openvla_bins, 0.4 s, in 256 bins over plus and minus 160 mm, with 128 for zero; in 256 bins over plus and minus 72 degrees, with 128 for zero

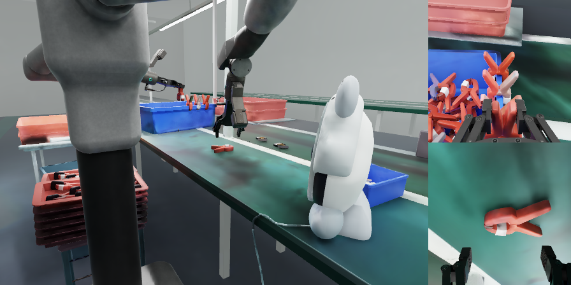R 49 -30 904, -9 79 61, -98 5 -20, 71. L -163 -274 1254, 76 10 64, 63 17 -76, 24. Camera 242, 0 -97 -23

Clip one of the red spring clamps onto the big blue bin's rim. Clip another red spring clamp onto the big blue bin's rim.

126 150 140 128 127 128 255 128 147 132 128 128 128 0
